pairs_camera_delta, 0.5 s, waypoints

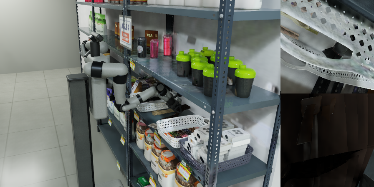R 275 127 1884, 59 69 42, 37 23 -90, 52. L -114 5 2022, 73 50 46, -59 14 79, 89. Camera 815, 0 -94 -34

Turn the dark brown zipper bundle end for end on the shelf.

R: position x=+8 y=+13 z=+14 rotation rx=+0.2 ry=+0.2 rz=+4.8 grip=+15
